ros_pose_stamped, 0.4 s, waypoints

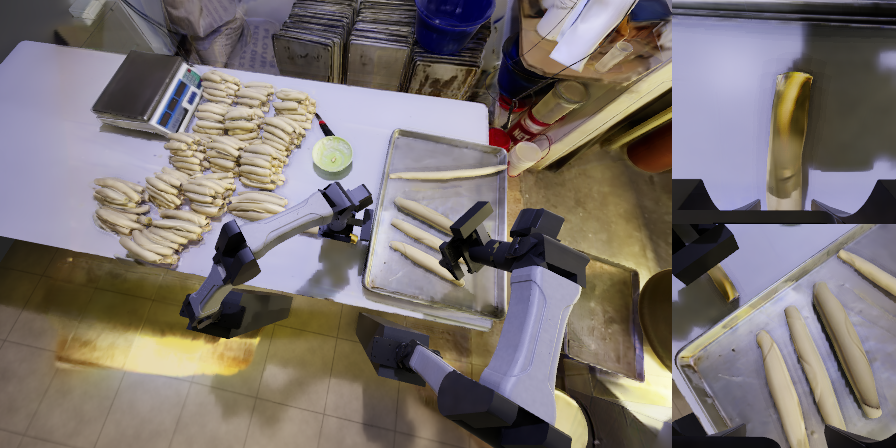R 283 -345 192, 31 42 -85, 78 -63 -2, 74. L 328 17 60, 2 2 -100, -100 -2 -2, 48. Camera 113 -75 794, 30 7 -95, 21 -98 -1
right_pose: {position: {x: 0.2831, y: -0.3453, z: 0.1922}, orientation: {x: -0.869, y: -0.414, z: -0.241, w: 0.127}}
right_gripper: {position: 0.0740}
left_pose: {position: {x: 0.3276, y: 0.0168, z: 0.0604}, orientation: {x: -0.713, y: 0.701, z: 0.000, w: 0.012}}
left_gripper: {position: 0.0479}

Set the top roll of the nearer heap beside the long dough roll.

right_pose: {position: {x: 0.2830, y: -0.3452, z: 0.1922}, orientation: {x: -0.868, y: -0.414, z: -0.241, w: 0.128}}
left_pose: {position: {x: 0.3512, y: 0.0566, z: 0.1141}, orientation: {x: -0.711, y: 0.703, z: -0.024, w: 0.027}}
left_gripper: {position: 0.0474}
